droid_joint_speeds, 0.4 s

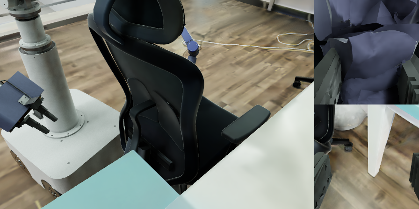R joints 9 26 3 -138 17 55 63, 374 -299 875, 63 34 -70, 48 -88 1, 41. L joints 21 58 -36 -57 -103 42 93, 413 360 534, 19 -66 -73, -96 -27 -1, 24. Camera 906 -510 1353, -46 62 -64, 80 60 0

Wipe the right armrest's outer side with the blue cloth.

[0.00, 0.00, 0.00, 0.00, 0.00, 0.00, 0.00, 0.50, 0.00, 0.03, -0.01, 0.07, -0.02, 0.01, 0.05, 1.00]
